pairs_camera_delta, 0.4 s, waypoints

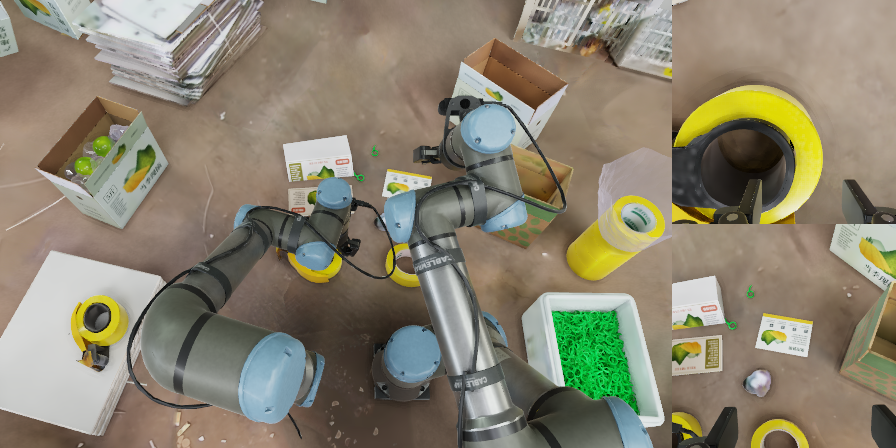R 236 -139 1027, 2 1 100, 100 1 -2, 87. L -7 79 1279, 0 46 89, 97 21 -11, 54. Camera 1269, -1 -46 -89

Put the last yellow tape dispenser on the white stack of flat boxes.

R: grip=+1 | L: position x=-13 y=+10 z=+9 rotation rx=+0.1 ry=+0.1 rz=+0.0 grip=-1
